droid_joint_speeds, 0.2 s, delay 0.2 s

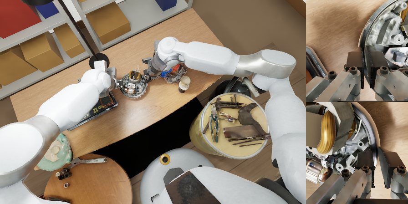R joints 1 50 -46 79 153 -31 57, 554 -114 221, 13 33 -93, -33 -87 -36, 12. L joints 142 79 -72 -72 -139 26 -10, 607 17 226, 25 -27 -93, -45 -88 14, 7. Camera 215 27 1049, 25 -13 -96, -50 -87 -1

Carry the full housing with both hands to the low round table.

[0.06, -0.03, 0.01, 0.08, 0.10, 0.02, 0.10, 1.00, -0.09, -0.04, -0.02, -0.09, -0.03, 0.05, -0.04, 1.00]
